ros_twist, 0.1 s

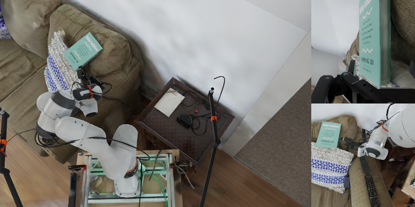R 637 305 159, 97 24 -4, 3 -30 -95, 85. Camera -345 -155 1596, 45 0 -89, -2 -100 -1

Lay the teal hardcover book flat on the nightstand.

twist: {linear: {x: 0.000, y: 0.000, z: 0.004}, angular: {x: 0.00, y: 0.00, z: 0.00}}
gripper: {position: 0.086}
